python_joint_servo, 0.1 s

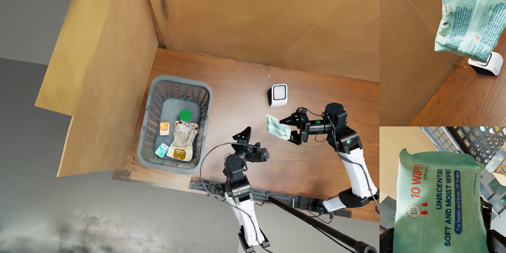R joints 31 110 121 -49 -66 96, 311 124 405, -20 95 -24, -64 -32 -70, 73. L joints 27 47 63 -38 51 56, 259 233 391, 88 -42 -24, -47 -65 -59, 98. Camera 129 475 1315, 14 2 -99, 16 -99 0
right.servo_j([0.545, 1.928, 2.108, -0.858, -1.156, 1.681])
right.gripper.move(0.073)
left.servo_j([0.479, 0.825, 1.104, -0.666, 0.885, 0.984])
left.gripper.move(0.098)

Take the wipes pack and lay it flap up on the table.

right.servo_j([0.607, 2.014, 2.084, -0.880, -1.044, 1.296])
right.gripper.move(0.068)
left.servo_j([0.723, 1.029, 1.287, -0.945, 0.914, 1.147])
left.gripper.move(0.099)
